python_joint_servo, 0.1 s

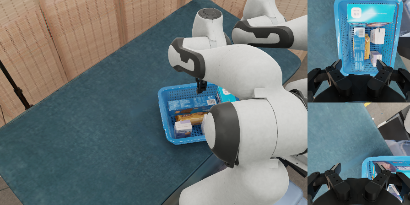R joints -36 -35 33 -163 24 130 55, 333 -285 201, 0 0 -100, -83 56 0, 85. L joints -27 -10 -12 -138 -3 128 42, 362 -45 241, 0 1 -100, -82 57 1, 85. Camera -54 565 1174, 41 -38 -83, -68 -73 0
right.servo_j([-0.621, -0.617, 0.569, -2.841, 0.416, 2.260, 0.962])
right.gripper.move(0.085)
left.servo_j([-0.464, -0.175, -0.211, -2.409, -0.045, 2.231, 0.737])
left.gripper.move(0.085)

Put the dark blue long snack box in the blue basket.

finish()
